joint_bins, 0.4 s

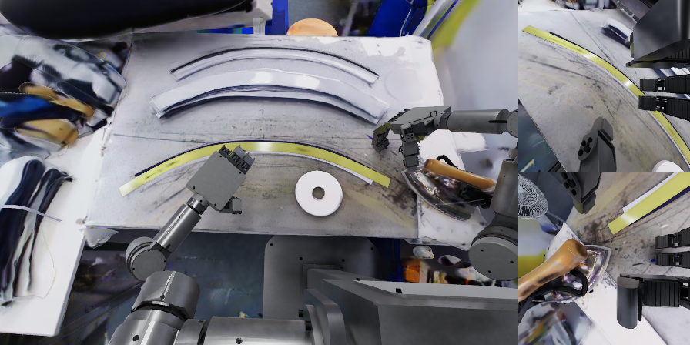R joints -66 130 -96 98 161 91 -30, 423 -149 84, -64 -19 -75, -77 6 64, 121, tips -61 -30 152, -100 -165 147, -77 -188 143, -6 -89 62. L joints -48 -80 -150 145 -111 -63 -104, 317 363 123, 6 14 -99, 99 -14 4, 61, tips -57 76 133, -69 144 127, -47 171 130, -11 105 32. Camera 124 260 747, 33 3 -94, 4 -100 -2

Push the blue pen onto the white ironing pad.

125 127 127 133 128 130 127 255 128 128 128 128 128 128 128 128 128 128 128 128 128 128 128 128 128 128 128 128 128 128 128 128 128 128 128 128 128 128 128 128
